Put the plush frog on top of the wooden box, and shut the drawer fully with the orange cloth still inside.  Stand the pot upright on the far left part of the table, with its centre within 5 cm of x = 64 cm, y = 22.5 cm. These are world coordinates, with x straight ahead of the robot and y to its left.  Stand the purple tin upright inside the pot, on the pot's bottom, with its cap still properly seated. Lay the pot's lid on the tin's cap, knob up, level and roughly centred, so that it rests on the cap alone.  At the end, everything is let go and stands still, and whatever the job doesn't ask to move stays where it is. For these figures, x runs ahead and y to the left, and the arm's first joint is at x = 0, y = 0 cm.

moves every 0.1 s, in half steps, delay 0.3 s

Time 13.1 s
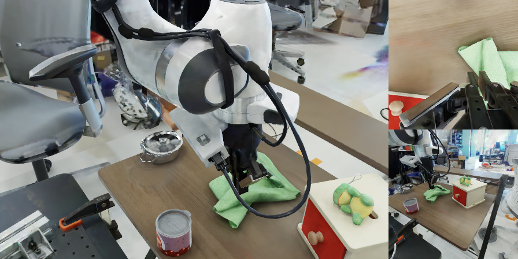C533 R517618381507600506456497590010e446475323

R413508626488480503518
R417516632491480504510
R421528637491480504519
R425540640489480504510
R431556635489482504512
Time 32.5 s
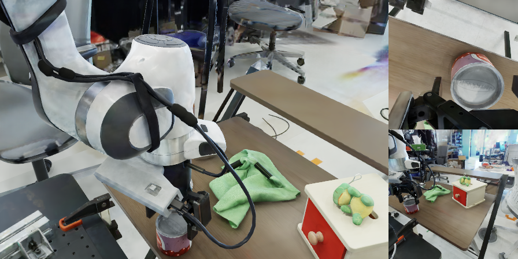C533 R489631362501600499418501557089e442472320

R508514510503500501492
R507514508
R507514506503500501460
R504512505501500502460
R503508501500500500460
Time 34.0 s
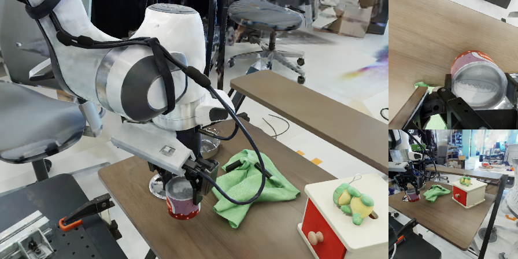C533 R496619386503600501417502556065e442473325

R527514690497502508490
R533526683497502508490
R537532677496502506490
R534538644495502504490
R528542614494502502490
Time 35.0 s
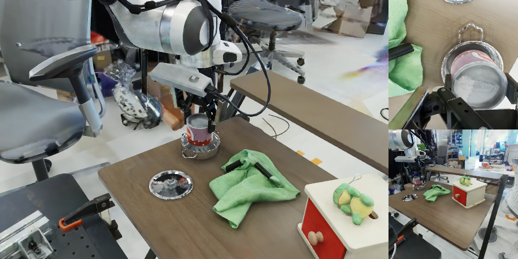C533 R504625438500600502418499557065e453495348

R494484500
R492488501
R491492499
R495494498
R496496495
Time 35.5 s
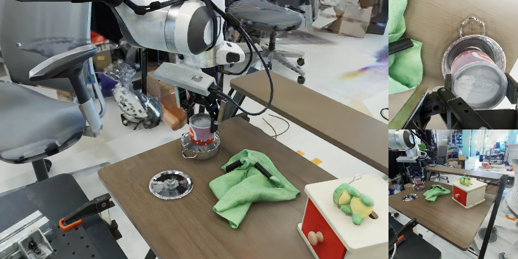C533 R504624438500600501418500557065e454497349

R498496494
R500496496
R499496496
R499496496
R497498497
R497500497
R497500497
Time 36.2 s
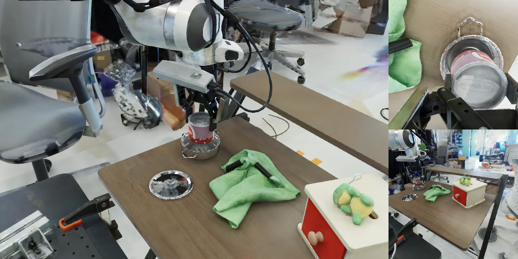C533 R504624438500600500417500556065e453497349

R497500497
R497500497
hold
hold
hold
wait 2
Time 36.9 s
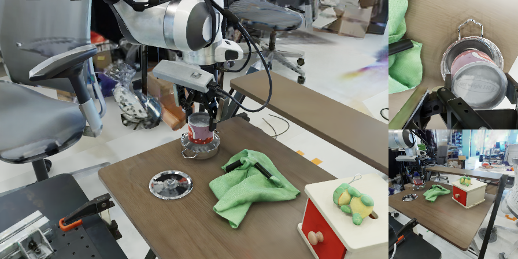C533 R504623438500600500417500556065e453496349

R501514504
R505528507
R506540510
R509550516
R508548520
R510540524
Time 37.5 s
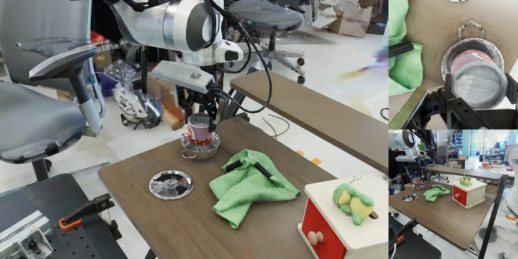C533 R503624437500600499418500557065e453497349

R510530526
R512524523
R511522522
R510524520
R509526518
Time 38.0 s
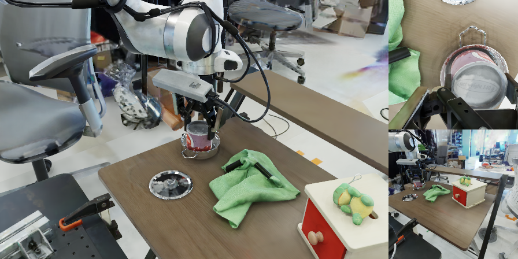C533 R503629436499600498418500557065e454499350

R507528517
R507526517
R507524517
R509520516
R509518516
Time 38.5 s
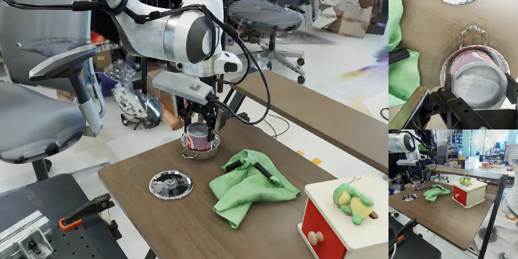C533 R503630436499600499418500557065e455499351

R508516514
R507512512
R508506510
R509502505
R505502502
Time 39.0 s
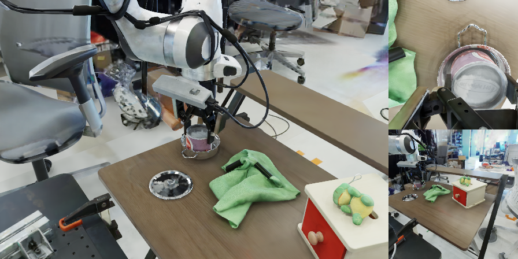C533 R503633438499600500418499557065e455501351

hold
hold
hold
hold
hold
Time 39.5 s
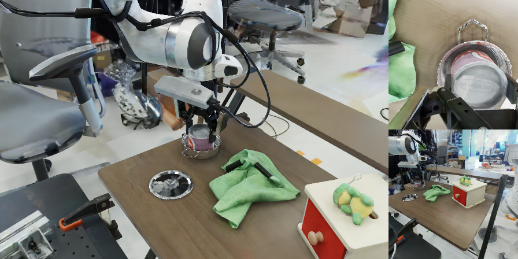C533 R504633439500600501417500556065e455502352

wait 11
R499500496498500501522
R499498496498500501522
R499498496498500501522
R501492502500500500515
R502452499502500499507
R500412496
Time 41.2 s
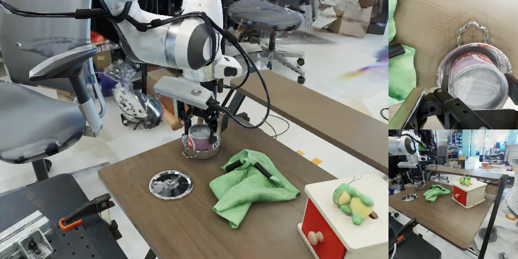C533 R503634438499600499417500556080e455501352

R479396452
R453390411502502499500
R428430363503504501479
R410472336503504501479
R408522336504504500463
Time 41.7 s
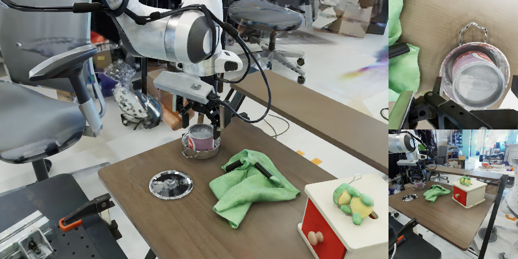C533 R502626433500600498417501556086e453495348

R410554346506504500472
R434562389508504499480
R458556427507502497490
R482532466507502497500
R497514493507502495500
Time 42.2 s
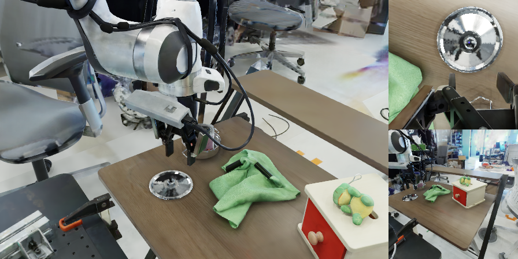C533 R489634408498600497418501558047e449485340

R503504507507500495500
R504498511507500495500
R504496511507500495500
R504496511507500495500
R504496509507500497500
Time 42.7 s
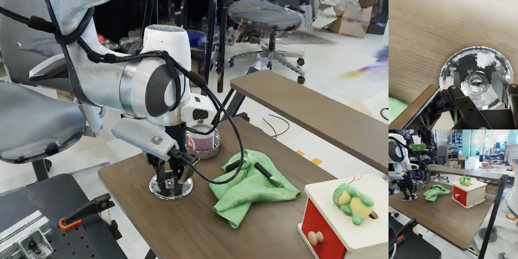C533 R486640403498600497419500558046e450486340

R504496509507500497500
R504496509506500498500
R502496506
R501496504
R501496502
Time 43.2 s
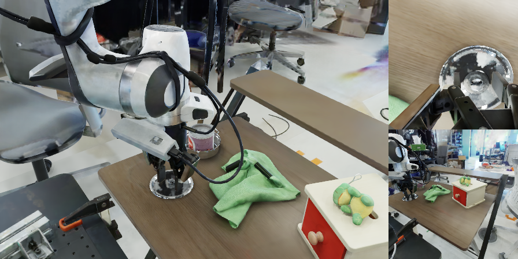C533 R486640404499600499419500558046e450486340

hold
hold
hold
hold
hold
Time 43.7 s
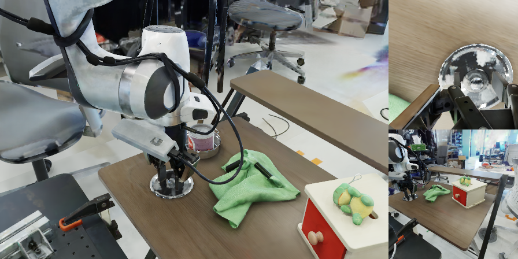C533 R487640404500600500419500558046e450486340

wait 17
R501502504500500500460
R503504507500500500460
R503504507500500500460
R503504507500500500467
R504504505500500500476
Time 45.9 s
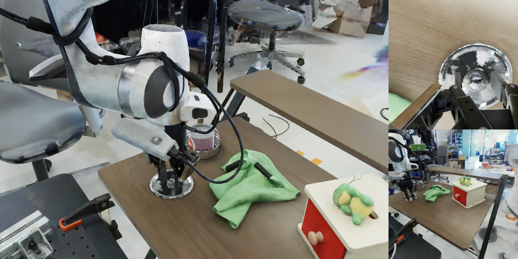C533 R486639404500600500419500558034e450486340

R504506505500502500483
R505470507500502500483
R505434507500502500483
R519392536
R530362563
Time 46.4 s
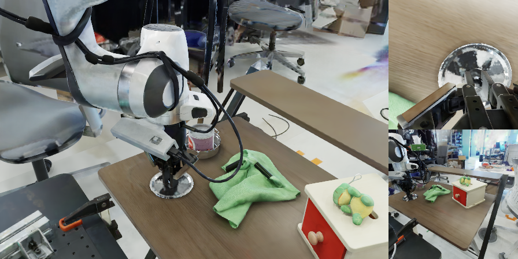C533 R487639404500600500418500558017e449484340

R550372603
R564400627
R571452644
R574496651502498506490
R558542630501498508490
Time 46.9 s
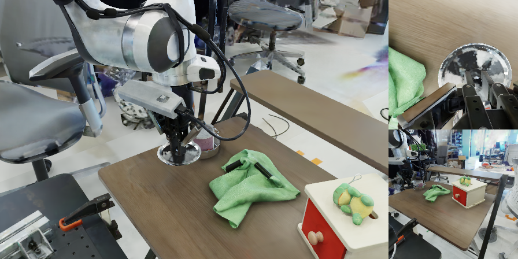C533 R494616419503600499419503559017e446482340

R547572600501500508490
R535576561500500506490
R527564535
R520540518
R517520510
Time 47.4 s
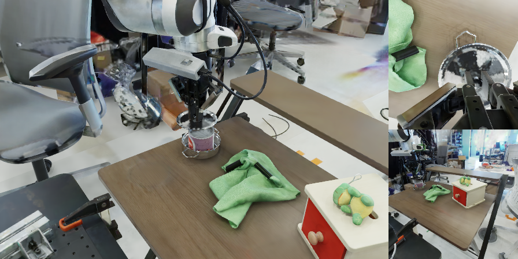C533 R501618437501600500419501558017e449490346

R516508509
R513506506
R510508504
R510510503
R507510501
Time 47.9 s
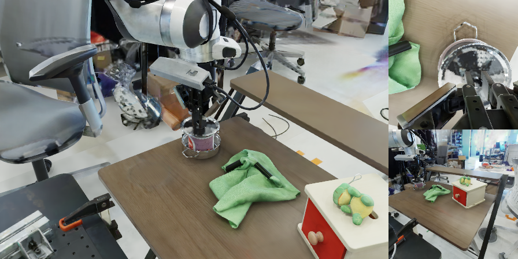C533 R503622438501600500419500558017e452495349

R504508500
R503504501
hold
hold
hold
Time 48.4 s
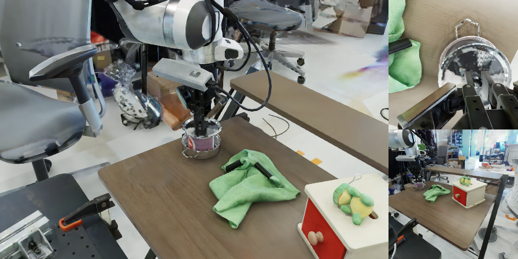C533 R504623439500600500419500558017e453496350

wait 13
R500498496
R500498496
R500498496
R500500496
R500500496
R500500496
R500506496
R500510496
R500512496
R502512499
R503508501502502499521
R503506503502502499521
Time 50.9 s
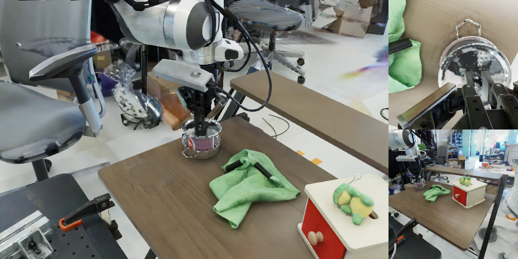C533 R504624438500600499418500558017e453497350

R505504502502502499521
R503502503502500499513
R503462501502500499522
R499424498502500499517
R479382474502500499540
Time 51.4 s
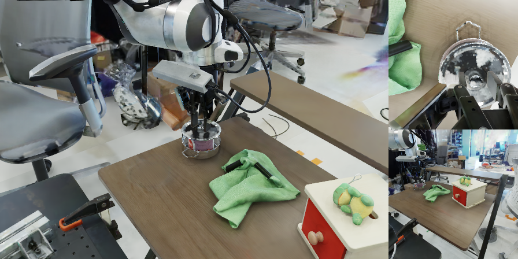C533 R504624438500600499419501558040e452495349

R456354449501500502539
R442370435500500504530
R438394430500500504521
R449438447501500504513
R463474467502498506500
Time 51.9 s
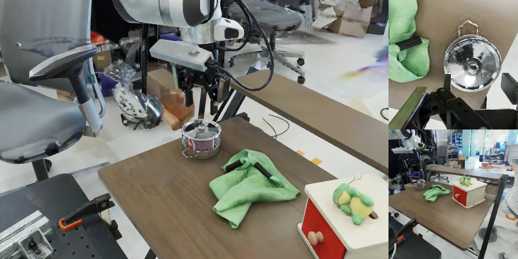C533 R502606435502600500419502558075e448487344

R476496484503498507500
R486504497505498507500
R491504506505498507500
R493502509507498506500
R496500512506498504500
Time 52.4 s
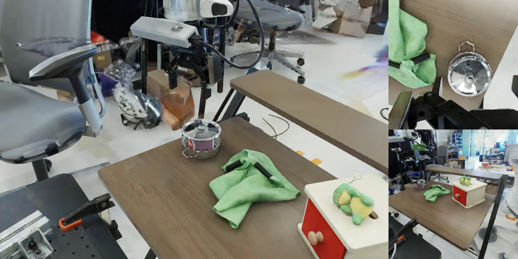C533 R497598427503600497419504559088e441477338

R498500512505498502500
R499500509
R500500504
hold
hold
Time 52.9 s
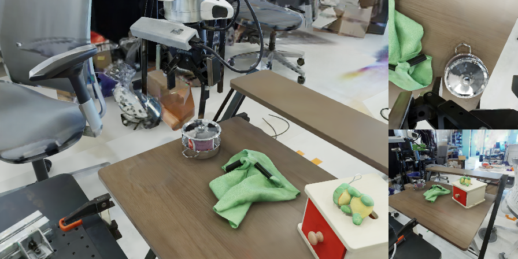C533 R496598428500600500419500558088e441477337

hold
hold
hold
hold
hold
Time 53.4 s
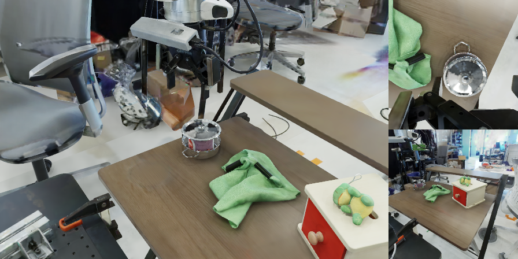C533 R496598428500600500419500558088e441477337

hold
hold
hold
hold
hold
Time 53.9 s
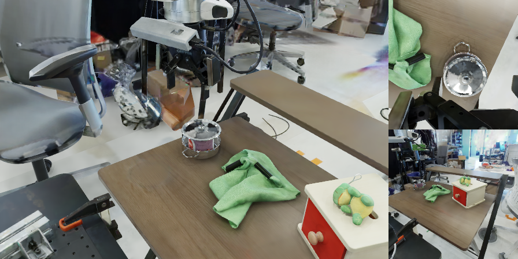C533 R496598428500600500419500558088e441477337

hold
hold
hold
hold
hold
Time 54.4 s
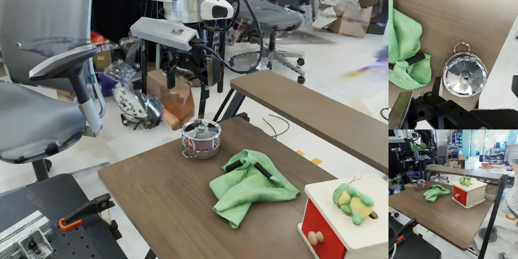C533 R496598428500600500419500558088e441477337

done
